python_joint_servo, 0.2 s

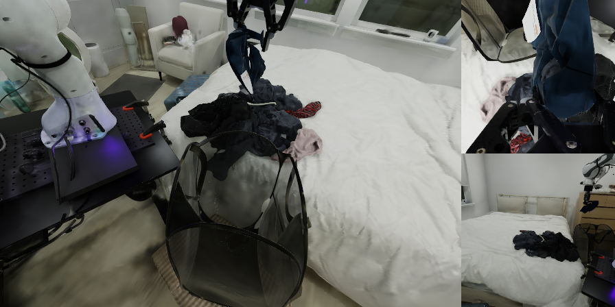R joints -27 -4 -19 -113 0 108 -70, 370 -382 519, 0 3 -100, -38 92 3, 60. Camera 49 -698 638, 47 49 -74, 79 -61 9
arm.servo_j([-0.475, -0.076, -0.325, -1.972, -0.005, 1.880, -1.216])
arm.gripper.move(0.060)

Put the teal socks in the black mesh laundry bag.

arm.servo_j([-0.509, -0.049, -0.367, -1.933, -0.016, 1.851, -1.305])
arm.gripper.move(0.020)
